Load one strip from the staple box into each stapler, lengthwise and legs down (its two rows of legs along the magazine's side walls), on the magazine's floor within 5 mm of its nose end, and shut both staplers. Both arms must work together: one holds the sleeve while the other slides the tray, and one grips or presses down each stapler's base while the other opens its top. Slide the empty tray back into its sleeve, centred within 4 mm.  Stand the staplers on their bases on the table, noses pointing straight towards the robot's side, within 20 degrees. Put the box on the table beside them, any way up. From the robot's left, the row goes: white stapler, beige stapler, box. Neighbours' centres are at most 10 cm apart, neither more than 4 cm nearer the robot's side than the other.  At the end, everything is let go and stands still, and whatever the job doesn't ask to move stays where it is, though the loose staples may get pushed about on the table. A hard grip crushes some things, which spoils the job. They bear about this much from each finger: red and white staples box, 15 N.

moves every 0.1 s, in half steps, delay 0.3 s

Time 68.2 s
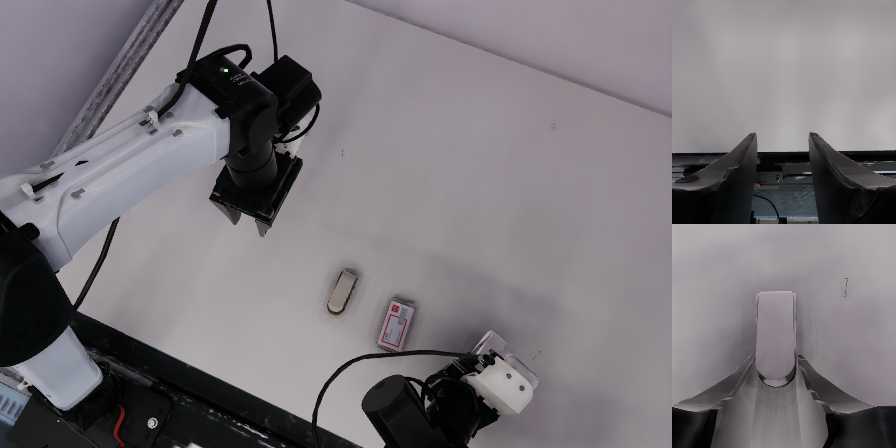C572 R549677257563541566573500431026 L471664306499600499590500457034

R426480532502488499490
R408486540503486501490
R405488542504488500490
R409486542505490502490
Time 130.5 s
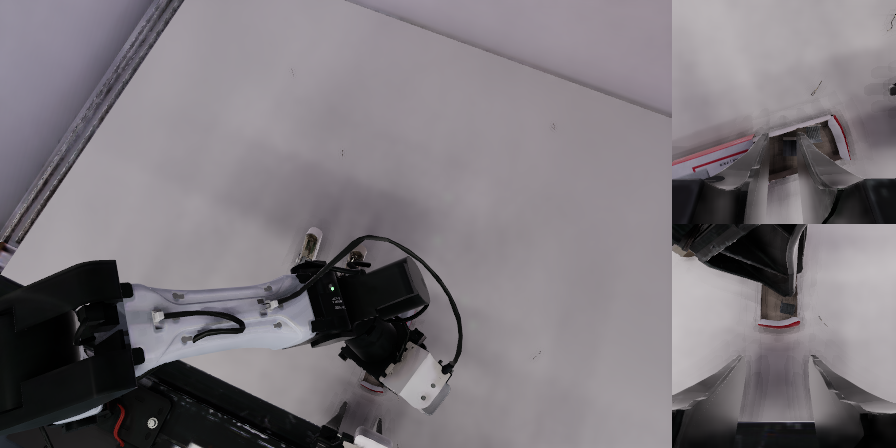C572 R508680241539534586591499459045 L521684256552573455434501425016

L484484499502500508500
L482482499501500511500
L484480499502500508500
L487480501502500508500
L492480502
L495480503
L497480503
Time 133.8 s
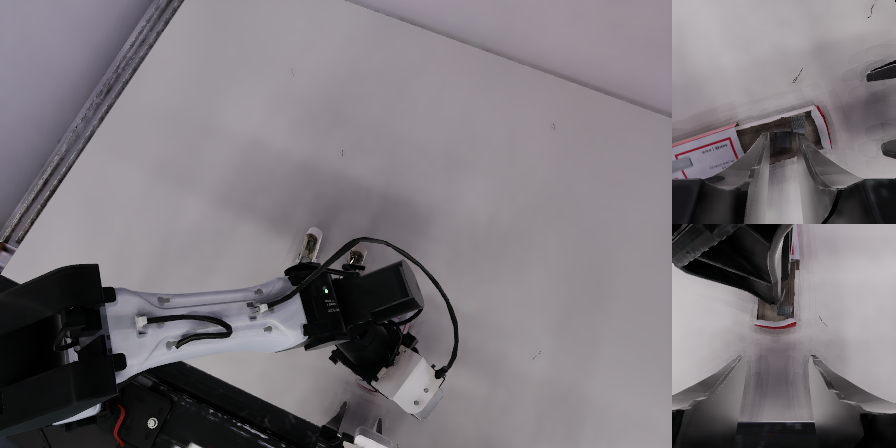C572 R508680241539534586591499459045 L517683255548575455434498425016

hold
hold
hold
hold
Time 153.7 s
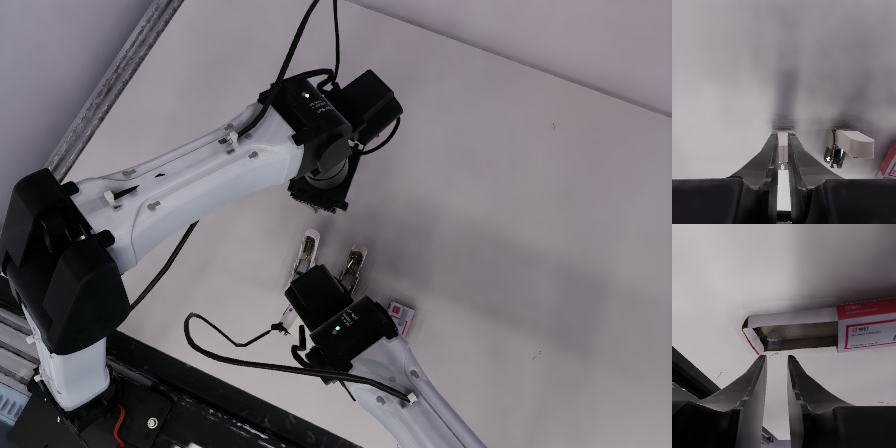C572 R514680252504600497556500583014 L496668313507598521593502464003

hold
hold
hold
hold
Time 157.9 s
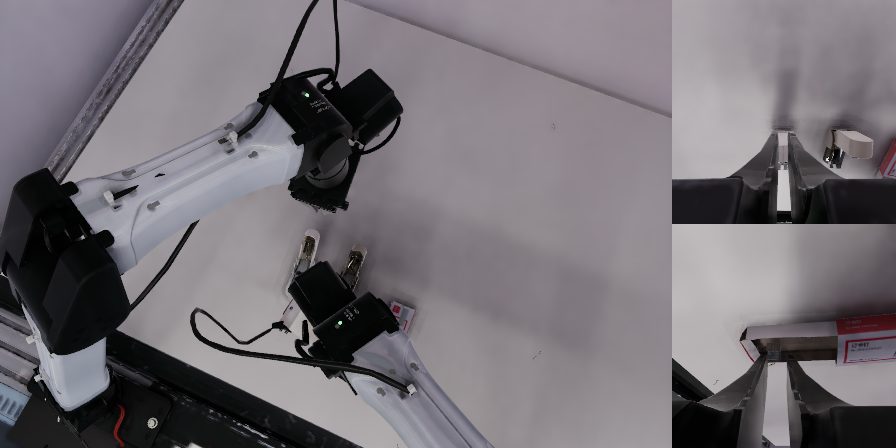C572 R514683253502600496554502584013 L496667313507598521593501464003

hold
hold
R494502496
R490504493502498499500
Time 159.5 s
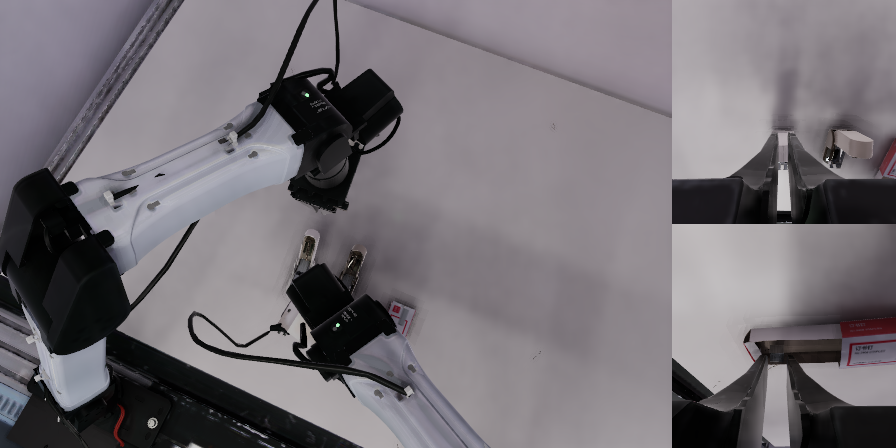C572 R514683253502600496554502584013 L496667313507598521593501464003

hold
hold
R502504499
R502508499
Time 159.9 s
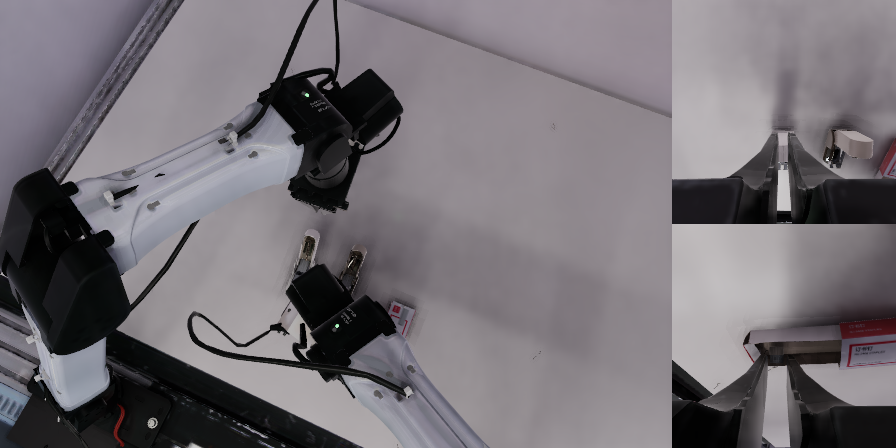C572 R514683253502600497554501584013 L496667313507598521593501464003

R502510499
R502512499
R500514500
R500514500
R500512500
R500508500
R500504500
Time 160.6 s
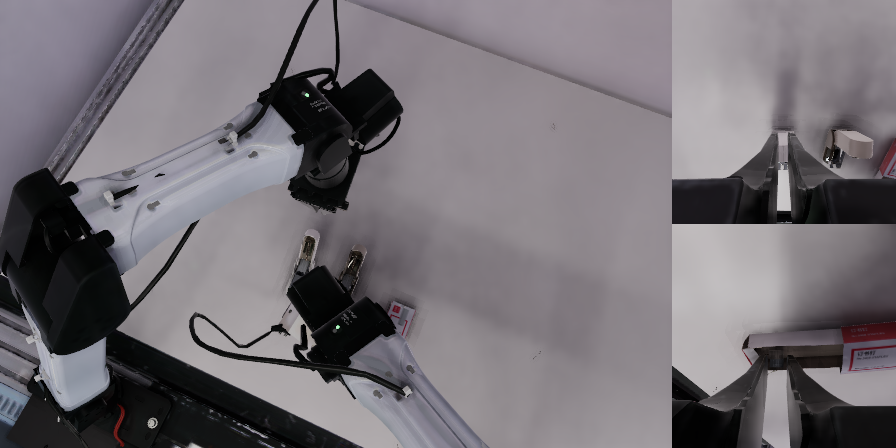C572 R514684253503600497554501584013 L496667313507598521593501464003

hold
hold
R500504500
R500504500
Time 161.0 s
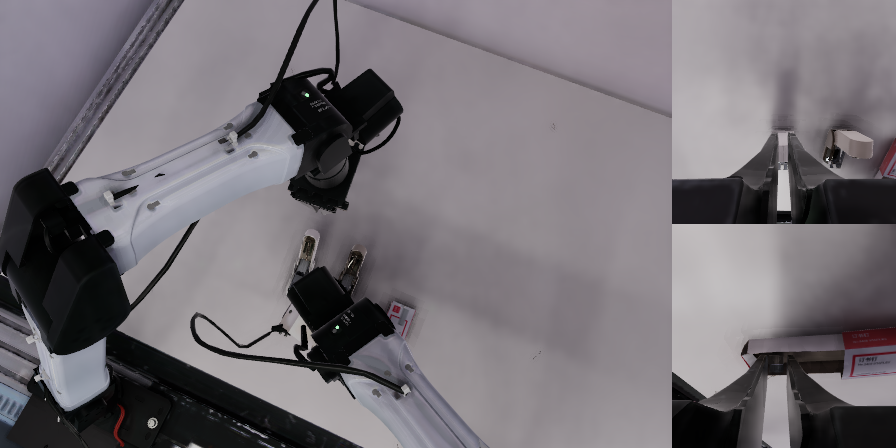C572 R514685253503600497554501584013 L496667313507598521593501464003

R500504500498500501487
R500502500500500500487
R500500500500500500492
R500500500500500500492
R500500500500500500492
hold
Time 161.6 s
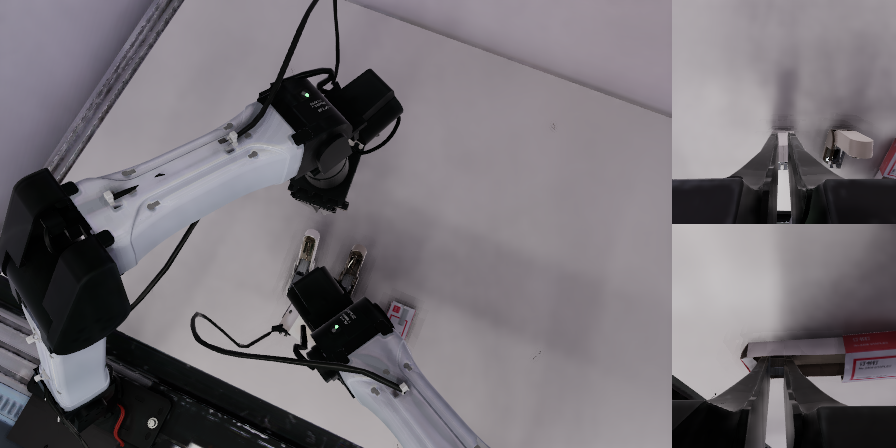C572 R514686253503600497554501584009 L496667313507598521593501464003

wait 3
R499488503503500503492
R498476505506500504492
R498458505506500504492
R499440503506500504492
R505428502508500507492
R509416505511500510492
R515422509519500522492
R522434505523500531492
R534452502526500541492
R534464506528498547492
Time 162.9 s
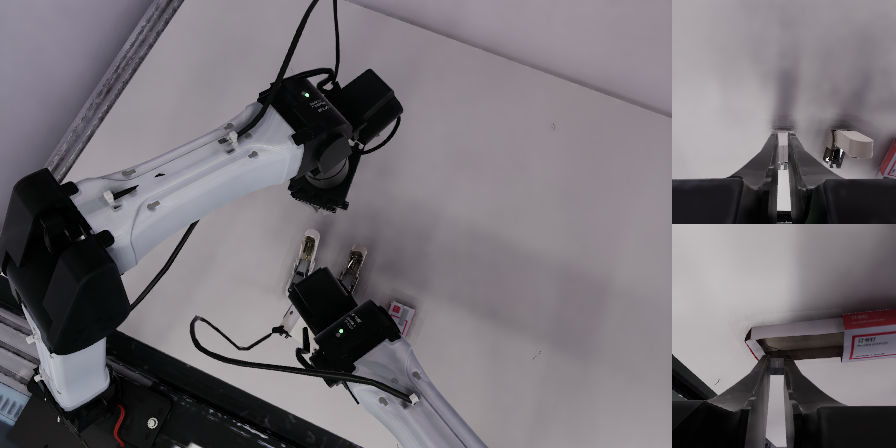C572 R514681252501600499554500584009 L496667313507598521593501464003

R523470516533494553492
R515470522539492555492
R511472524542490558492
R510468526542490558492
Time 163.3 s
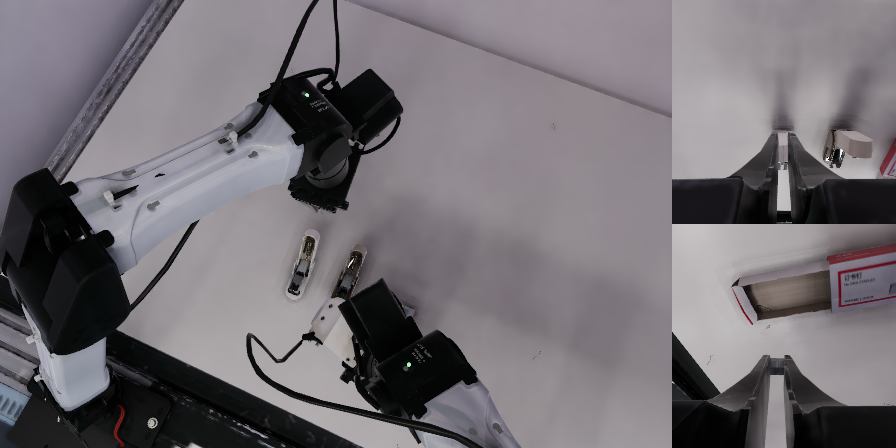C572 R521676250490599506557500582009 L496667313507598521593501464003

R509468529545488559492
R509466529545488559492
R508468527546486558492
R507466525548486557492
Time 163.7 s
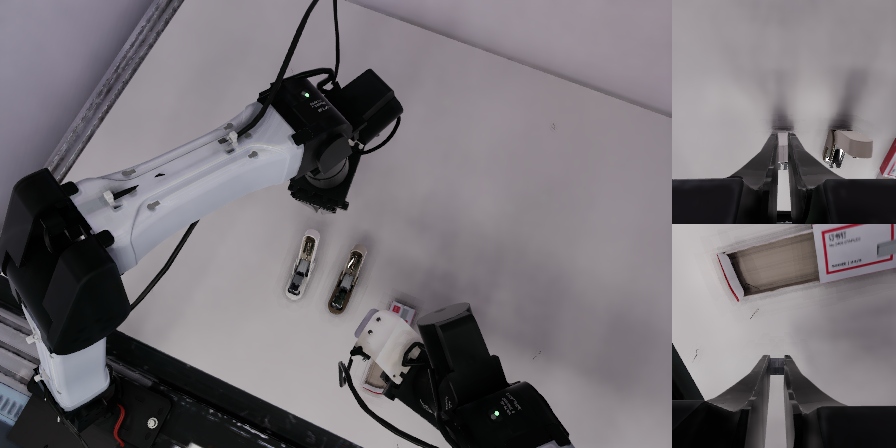C572 R529676248467592520558503581009 L496667313507598521593501464003

R507464525550486556492
R509464524550484556492
R512462525553484557492
R513462523555484556492
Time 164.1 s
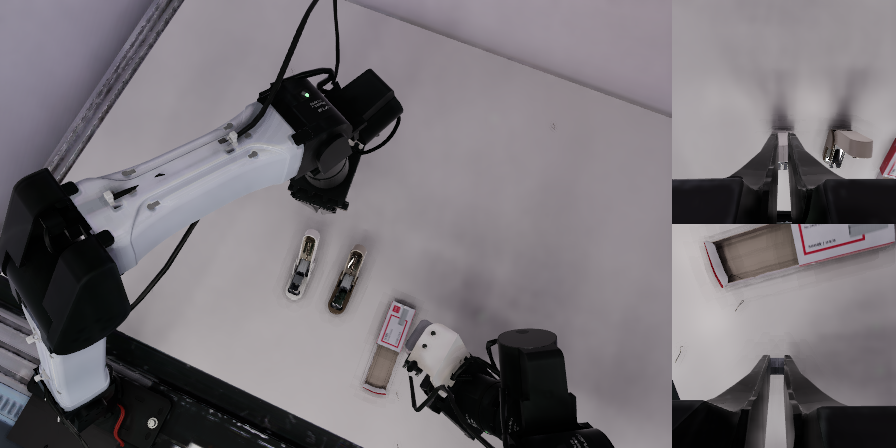C572 R534677248450580532559506580009 L496667313507598521593501464003

R511464519554482555492
R510468517552482551492
R505478515548482542492
R501484513544484533492
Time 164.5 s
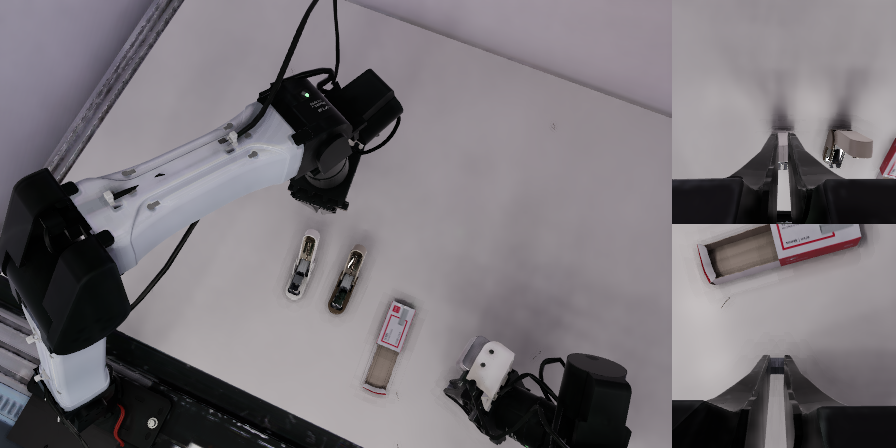C572 R540678248432558545560508580009 L496667313507598521593501464003

R494480511536486521492
R493482514531488514492
R494486516526490508492
R496494511521492508492
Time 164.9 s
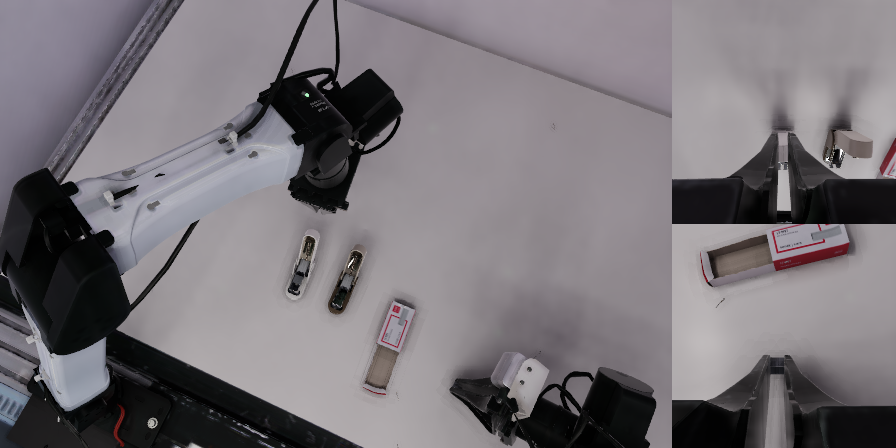C572 R542681249422539550557509582009 L496667313507598521593501464003

R497498508516494506492
R497490508516494506492
R500488509516494506492
R499492507515496504492
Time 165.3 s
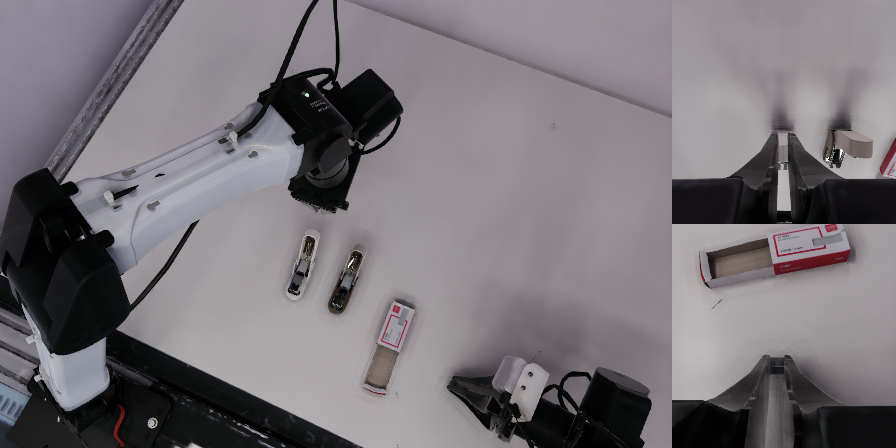C572 R542683249420534550555506584009 L496667313507598521593501464003

R498496505513496505492
R500500504511498504492
R502498504508498503492
hold
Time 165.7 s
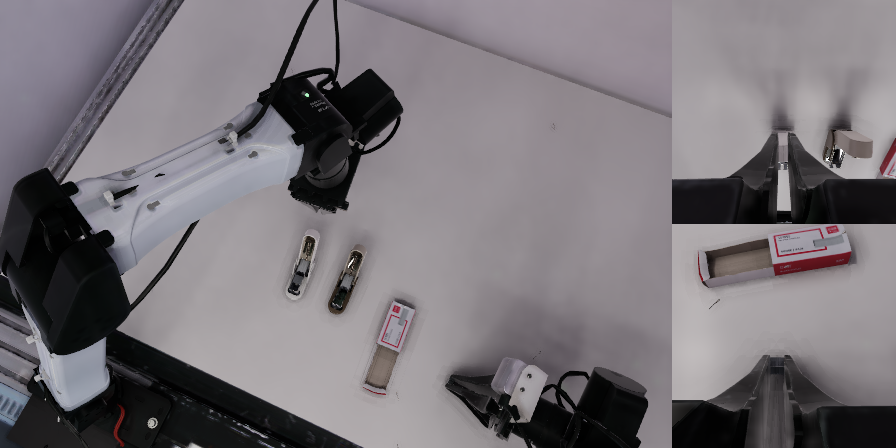C572 R541683250419532549553504584009 L496667313507598521593501464003

hold
hold
hold
R502498499503500501514
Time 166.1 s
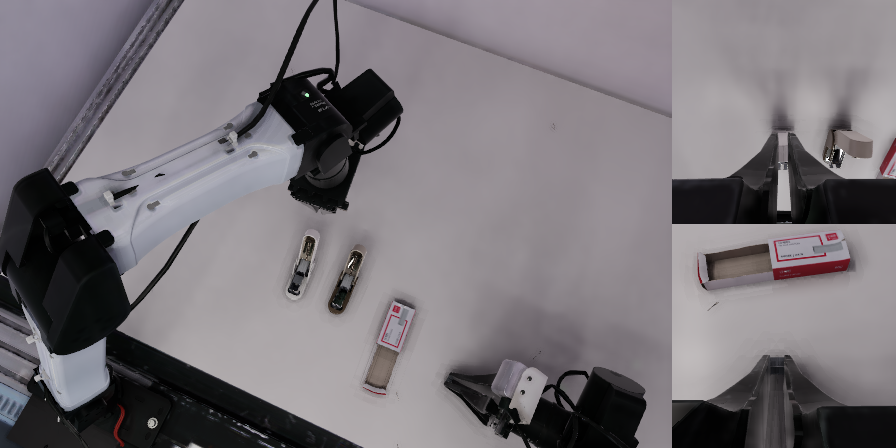C572 R541683251418529550552502585009 L496667313507598521593501464003

R502498499501500502514
R500498500501500502513
hold
R499496503
R498496501
R498496501
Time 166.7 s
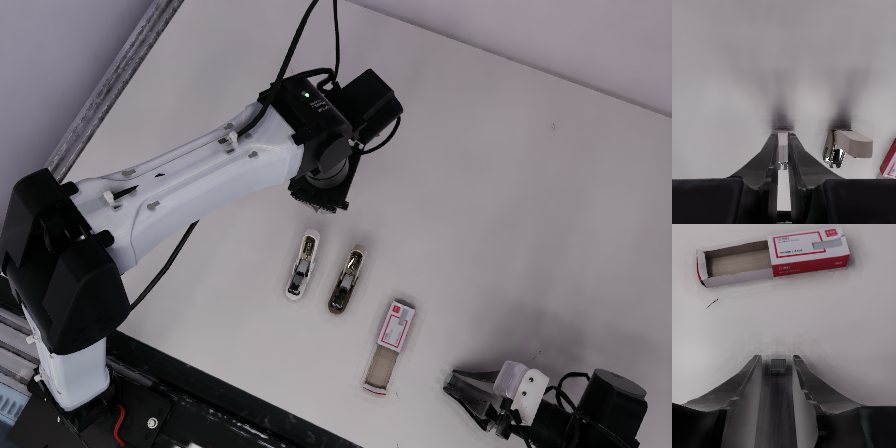C572 R541684250419529550553502585021 L496667313507598521593501464003

R498490501
R498484501
R496474500500498500500
R494466501
R495468503496496491500
R495476504491496484500
R497486508482498471500
R494496505475498461500
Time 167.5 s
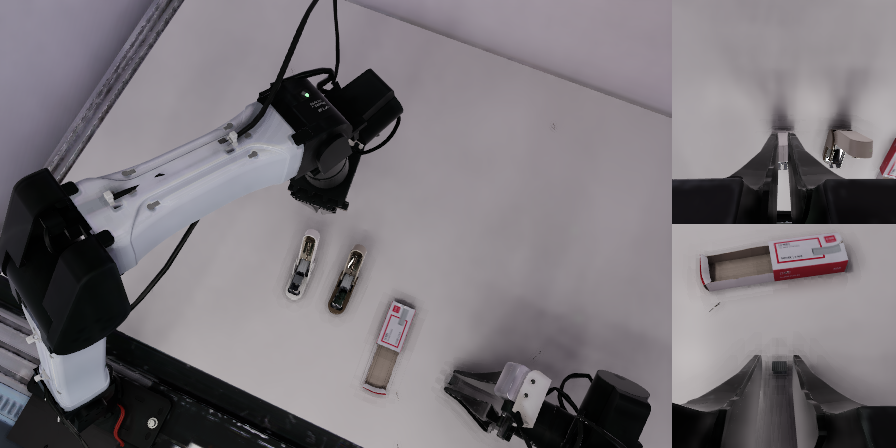C572 R541682250419529550553501585021 L496667313507598521593501464003

R495502503470500454500
R501504502467502451500
R506508499466506450500
R508508498463508449500
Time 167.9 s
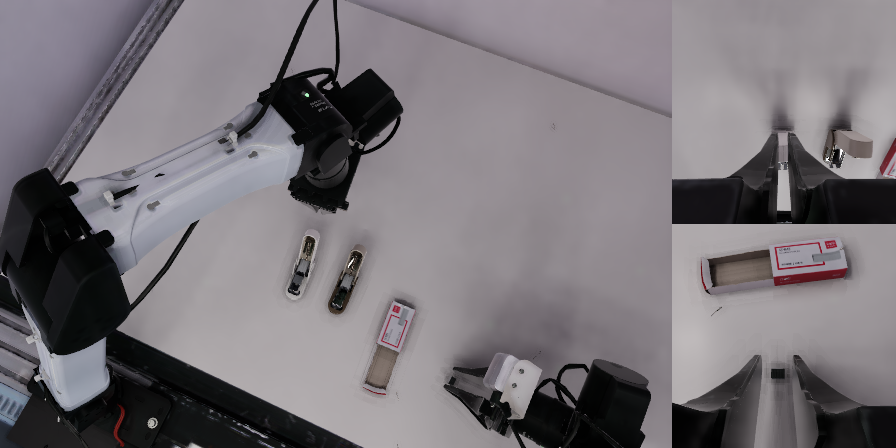C572 R541679251421538548551500586021 L496667313507598521593501464003

R509506496465508448500
R510504498467508447500
R513504499467508447500
R514506498466508445500
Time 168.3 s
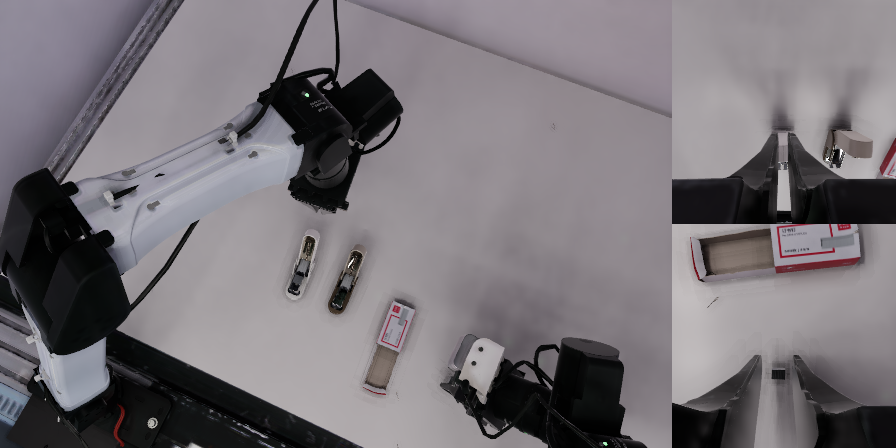C572 R539680252432563538549501587021 L496667313507598521593501464003

R515508495464508446500
R515506495466510445500
R517502494468508444500
R517500494468508444500
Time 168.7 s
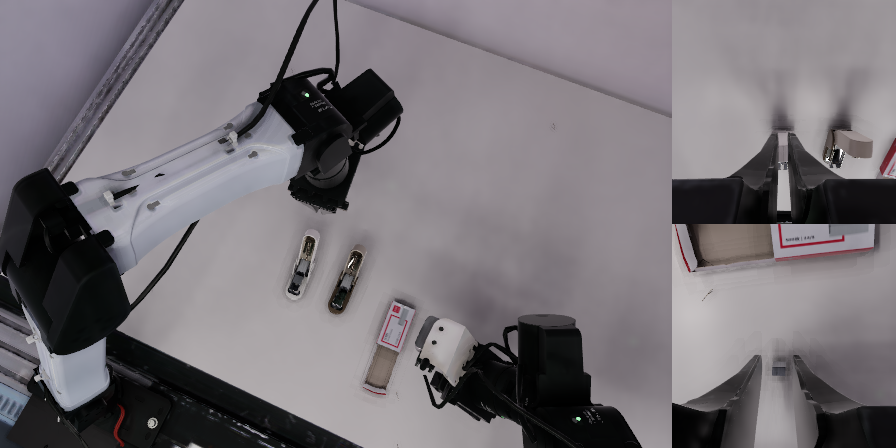C572 R538680252448581528549501587021 L496667313507598521593501464003

R517498494470508444500
R516496492470508444500
R516496491471506443500
R517494490471506443500
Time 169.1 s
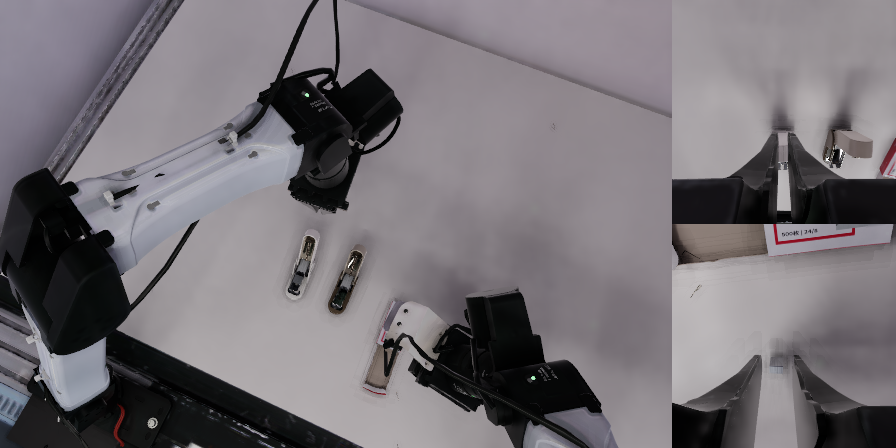C572 R538681253468594515549503587021 L496667313507598521593501464003

R517492490471506443500
R517490490471506443500
R519486489474504448500
R518484487478504453500
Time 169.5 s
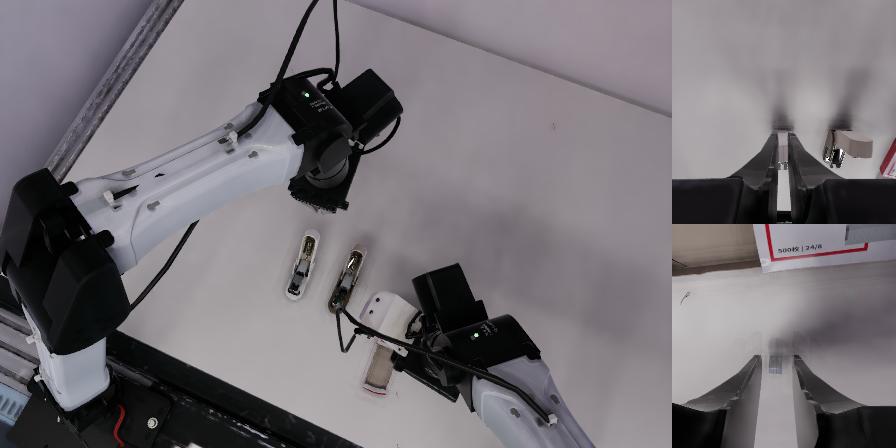C572 R537683254490599501550504586021 L496667313507598521593501464003

R519480485486502465500
R518478487492502473500
R515476489495500480500
R513478494498500486500
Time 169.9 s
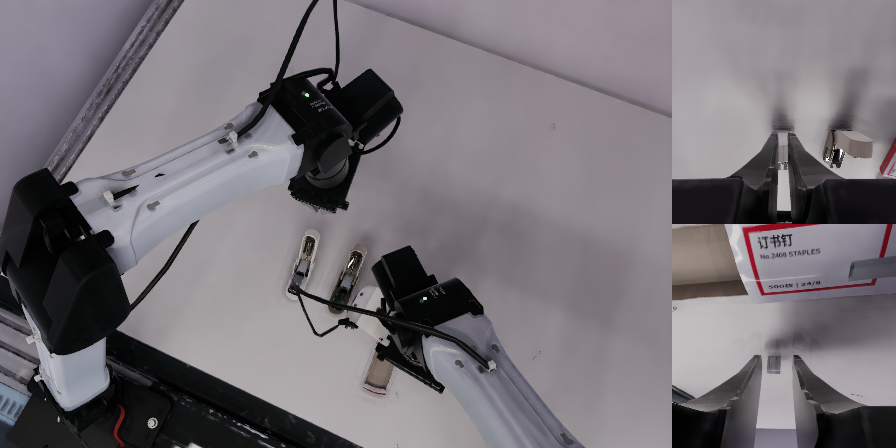C572 R538684254509599489552505585021 L496667313507598521593501464003

R508480498499498487500
R508482498499498487500
R505484497499498489500
R505490496498498492500
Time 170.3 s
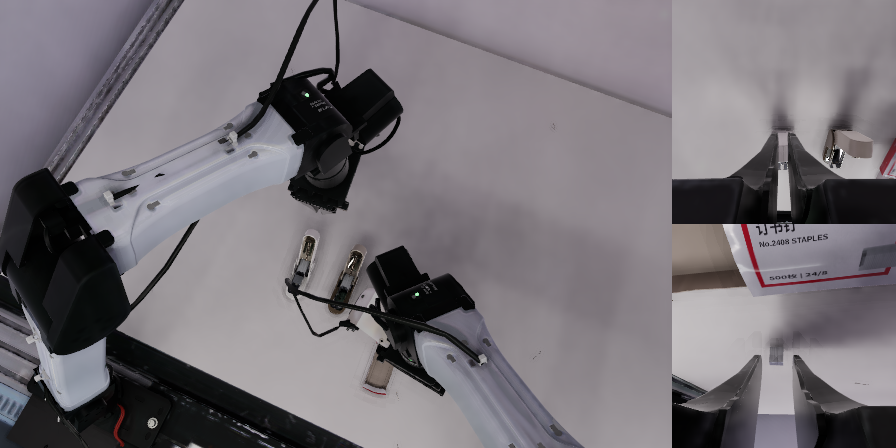C572 R539683253514598487553504584021 L496667313507598521593501464003

R505496496
hold
hold
hold
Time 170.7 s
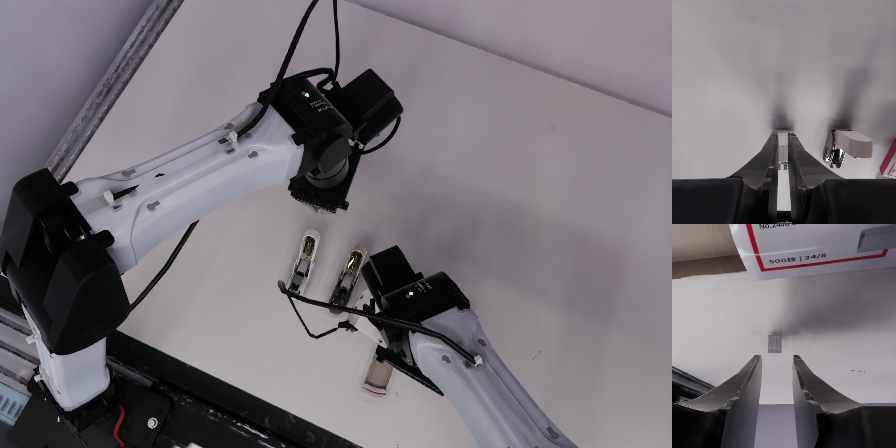C572 R539681253518597487553502585021 L496667313507598521593501464003

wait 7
R500508500501506502500
R504512498501512502500
R504516498501512502500
R501520497502512504500
R501520497502510504500
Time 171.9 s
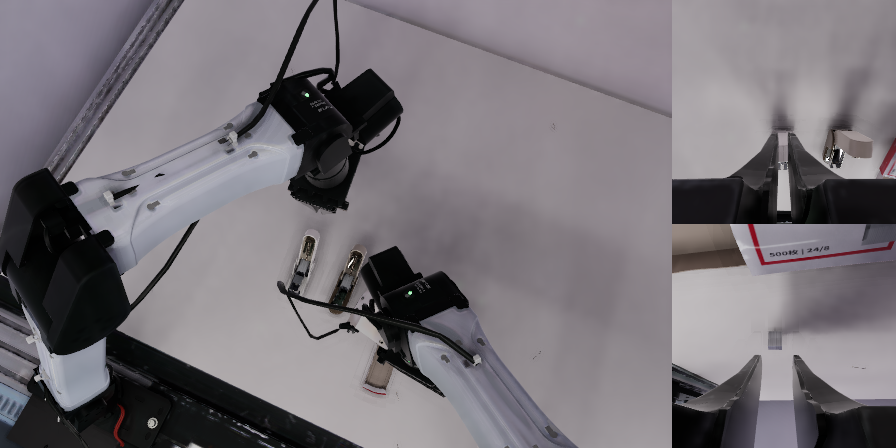C572 R540681252520597486553502585021 L496667313507598521593501464003

R503522497502508504500
R504524494499506503500
R505526491
R506526489
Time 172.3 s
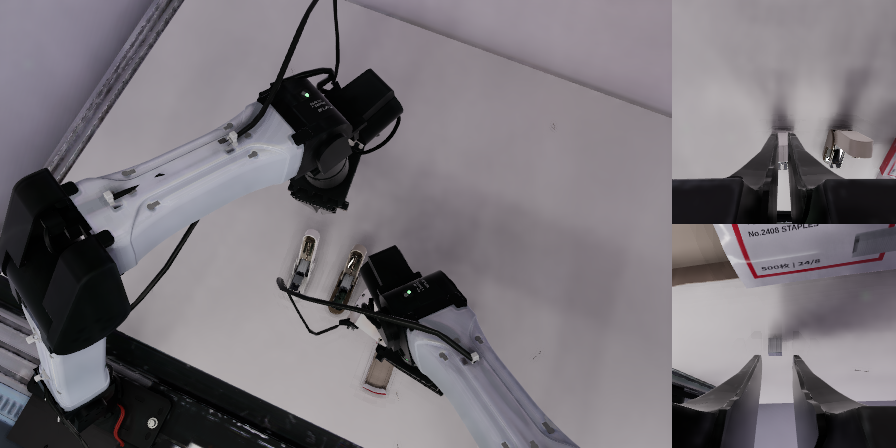C572 R539682253519597486555501583021 L496667313507598521593501464003

R506526489
R506520489
R507518490
R506514489
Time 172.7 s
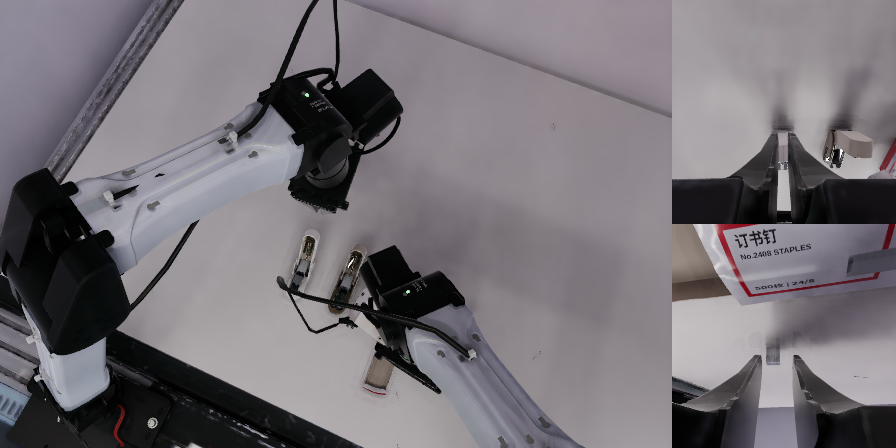C572 R539684253519597487556500583021 L496667313507598521593501464003

R508514488
R508514488
R508514488
R506510489
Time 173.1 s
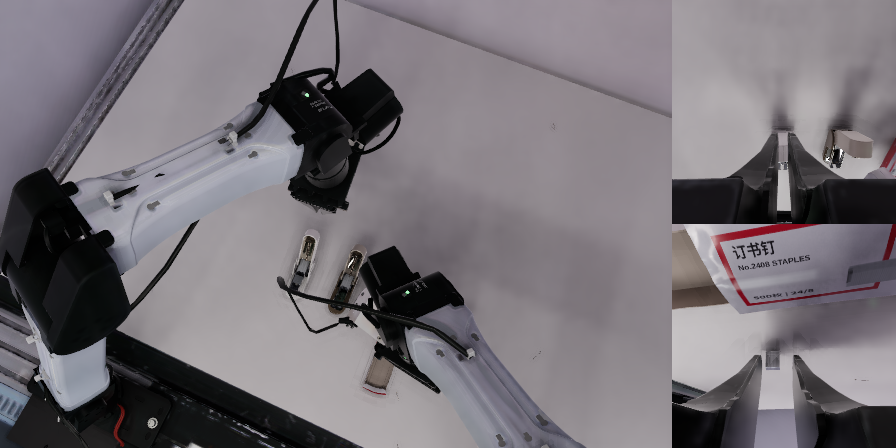C572 R539684253519597487556500583021 L496667313507598521593501464003

R502506495
hold
hold
hold
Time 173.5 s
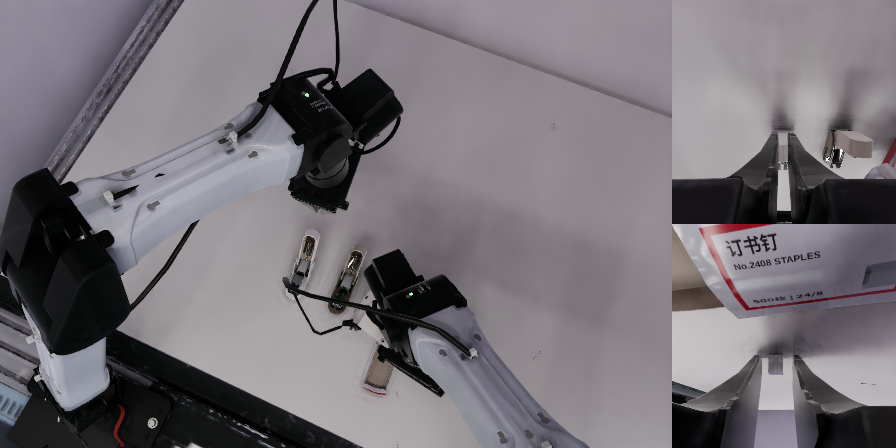C572 R540686252518597485557502582021 L496667313507598521593501464003

hold
R500498500500500500478
R502498499500500500478
R502498499500500500486
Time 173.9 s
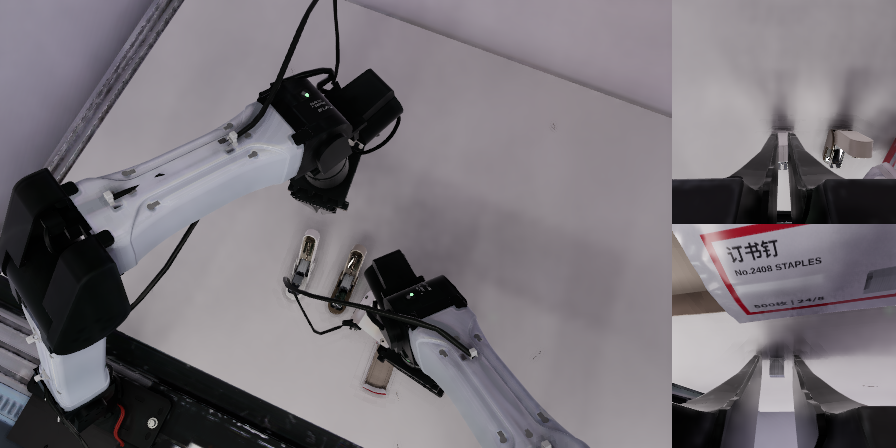C572 R540686252517597486557502582021 L496667313507598521593501464003

R500498500500500500492
R500498500500500500492
R500498500500500500492
hold
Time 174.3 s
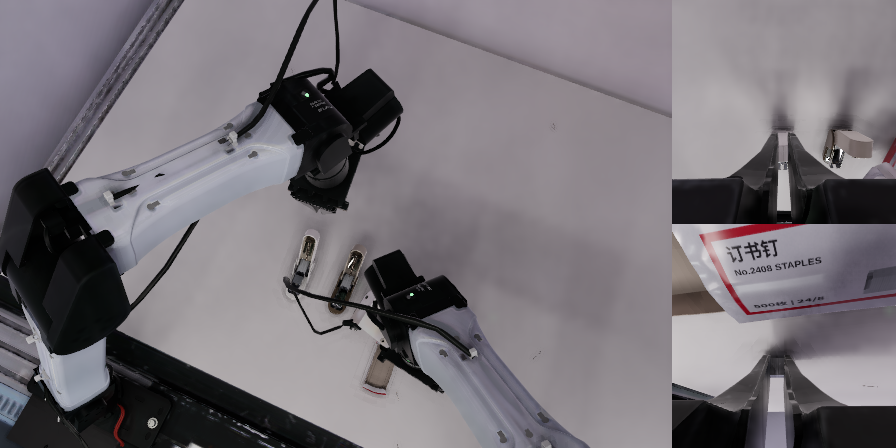C572 R540686252517597486557502582009 L496667313507598521593501464003

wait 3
R499488503504500500492
R498476505509498500492
R497460503510498502492
R496446502510498502492
R487446506512498508492
R480454509512496512492
R465462525517496523492
R452466540524494533492
R437466553530492541492
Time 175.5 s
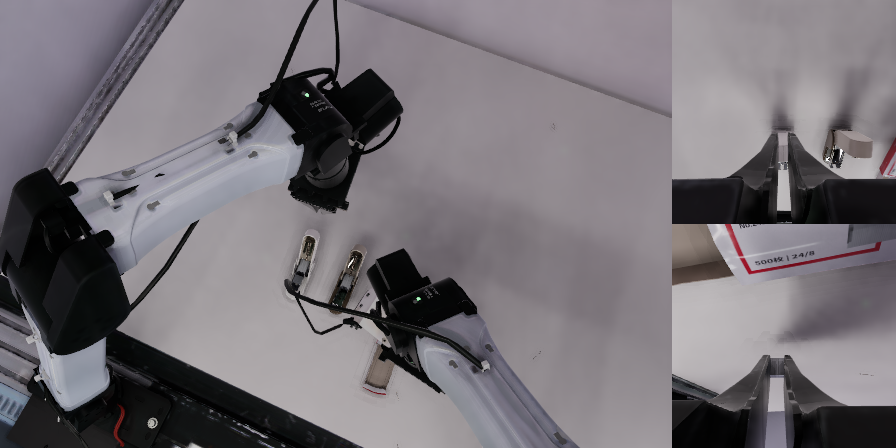C572 R539682252515598489557500582009 L496667313507598521593501464003

R427466567536490549492
R421468572539488552492
R420470574540488554492
R419472573539488555492
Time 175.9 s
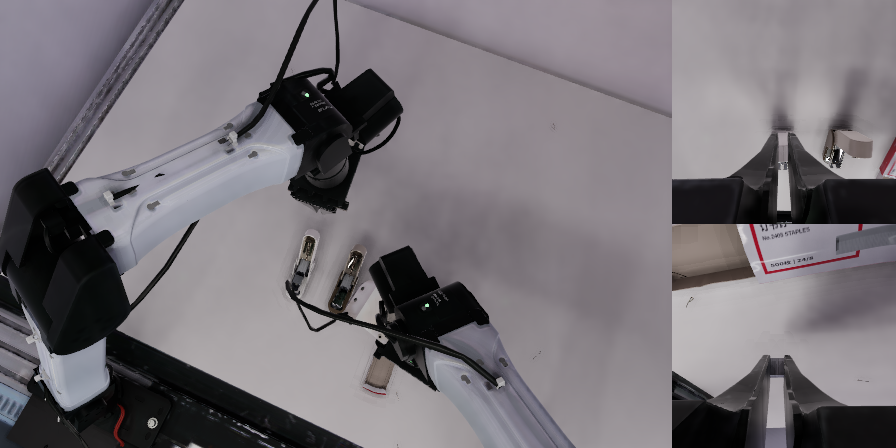C572 R534679255504600496557501582009 L496667313507598521593501464003

R418470571539486555492
R417468573539486557492
R415464574542486558492
R412460578543486560492
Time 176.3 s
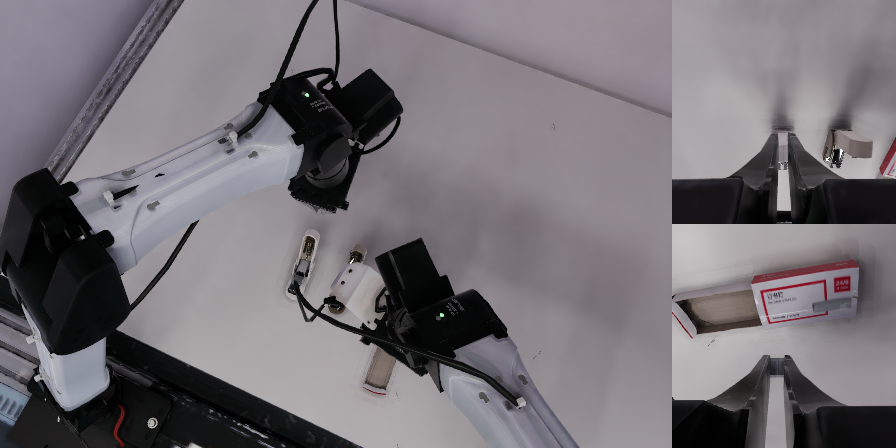C572 R525677262481598509555503583009 L496667313507598521593501464003

R412456578543486560492
R429456566537488547492
R435454561535490543492
R439454554531490539492
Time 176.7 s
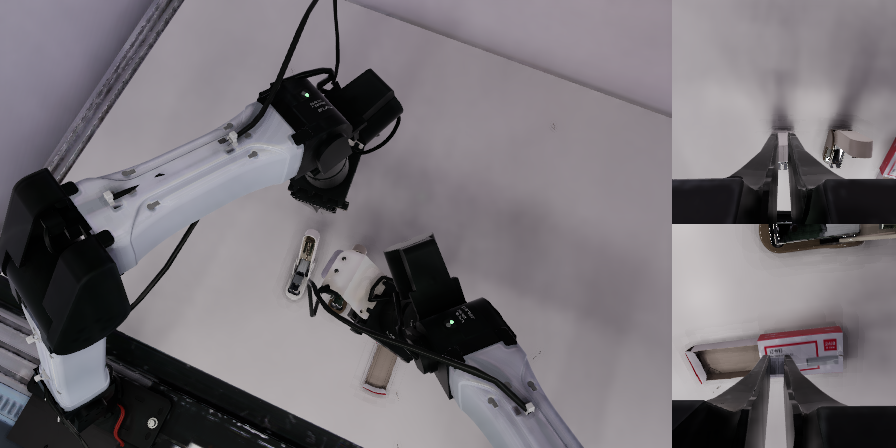C572 R517677269459589519552505585009 L496667313507598521593501464003

R444458550528492538492
R454462543525494530492
R458468539521494528492
R463474535521494526492
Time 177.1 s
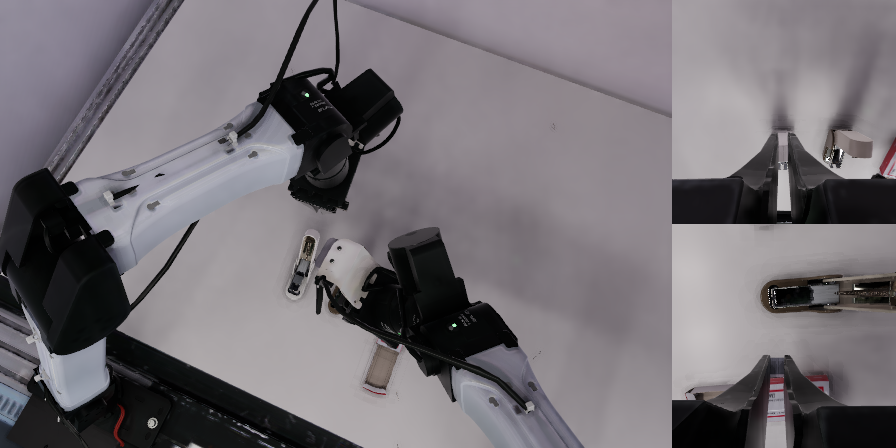C572 R510676274446580526548505587009 L496667313507598521593501464003

R466478531520494524492
R472490526515496519492
R479496521513496514492
R481502520511496510492
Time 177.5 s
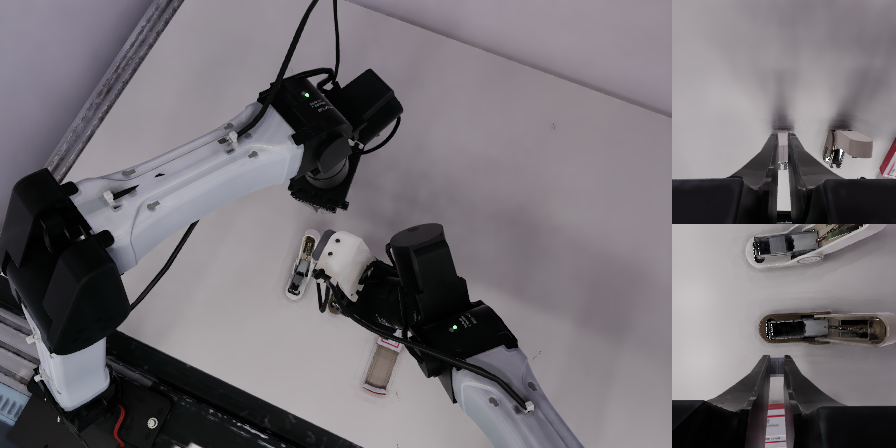C572 R505673278436571531546503588009 L496667313507598521593501464003

R484506518509496509492
R485504516509496509492
R487500515508496507492
R487494515508496507492
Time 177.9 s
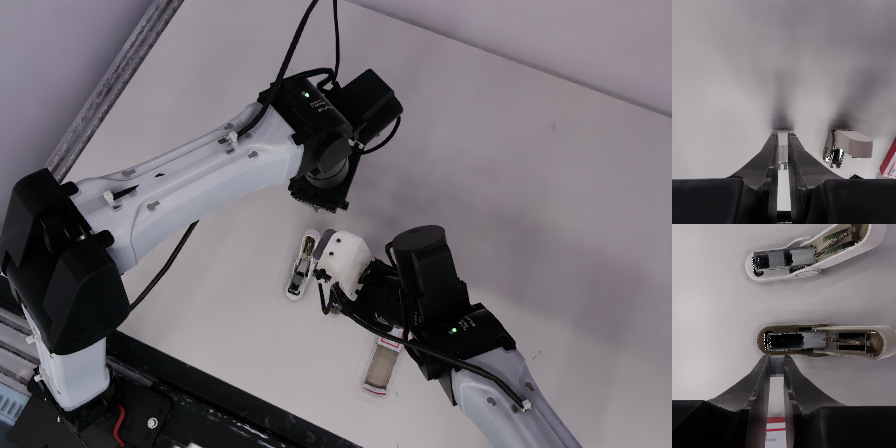C572 R504674279434568532546503589009 L496667313507598521593501464003

R487492515510496507492
R487492515510496507492
R487490515510498507492
R489492514508498507492
